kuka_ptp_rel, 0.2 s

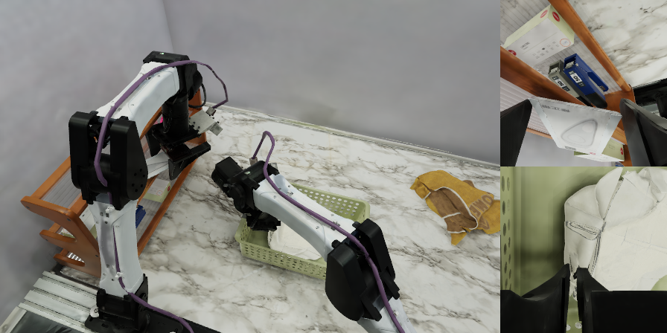R joints 60 149 139 -72 32 42, 314 94 42, 50 -17 -85, 17 -94 29, 9. L joints 5 113 109 -90 -5 37, 325 373 172, -8 9 -99, -53 -85 -4, 89. Camera -109 10 753, 63 21 -75, 32 -95 0

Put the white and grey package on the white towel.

R: GRIP(0.0)
L: PTP_REL {A1 -0.05, A2 -0.21, A3 0.10, A4 -0.03, A5 0.59, A6 0.24}
L: GRIP(83.7)
